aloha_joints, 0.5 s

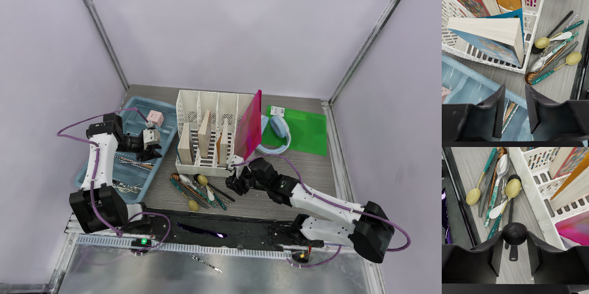R joints 54 61 33 -6 -11 -8, 164 -31 136, 32 78 -54, 93 -38 0, 37. L joints 17 72 64 -77 56 92, 237 250 210, 28 -78 -55, -96 -26 -12, 30. Camera -185 -2 978, 51 2 -86, 7 -100 2
[0.294, 1.253, 1.122, -1.339, 0.976, 1.608, 0.33, 0.941, 1.069, 0.581, -0.101, -0.194, -0.140, 0.41]

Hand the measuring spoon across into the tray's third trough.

[0.058, 1.000, 0.910, -0.890, 1.195, 1.103, 0.39, 0.971, 1.033, 0.538, 0.294, -0.281, -0.051, 0.30]
